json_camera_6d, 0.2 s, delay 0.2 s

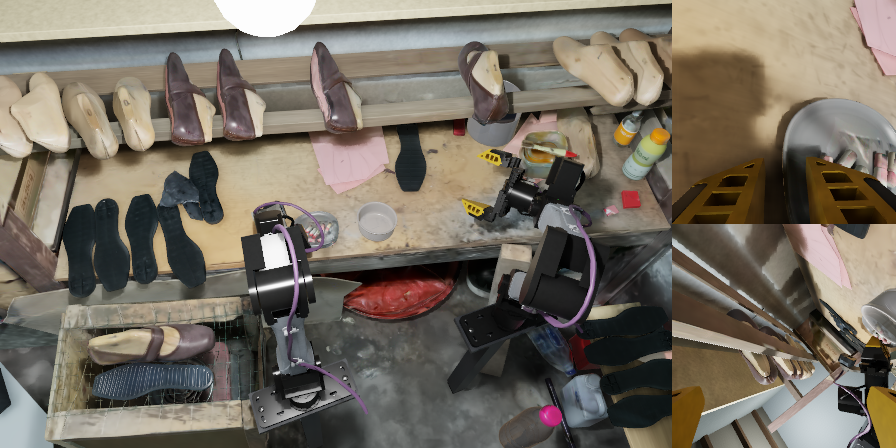R 301 -96 1145, -81 -37 45, -25 92 30, 92. L -104 25 1254, 11 -30 95, 89 -39 -23, 20. Camera 1104, 0 -52 -86
{"right": {"position": [0.301, -0.096, 1.145], "rotation": [0.527, -0.134, 0.839, -0.249, 0.920, 0.303], "gripper": 0.092}, "left": {"position": [-0.104, 0.025, 1.254], "rotation": [-0.435, -0.873, -0.220, 0.893, -0.388, -0.227], "gripper": 0.020}}

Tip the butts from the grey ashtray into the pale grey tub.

{"right": {"position": [0.301, -0.096, 1.145], "rotation": [0.528, -0.136, 0.839, -0.248, 0.919, 0.305], "gripper": 0.093}, "left": {"position": [-0.105, 0.025, 1.258], "rotation": [-0.449, -0.867, -0.215, 0.888, -0.406, -0.216], "gripper": 0.020}}
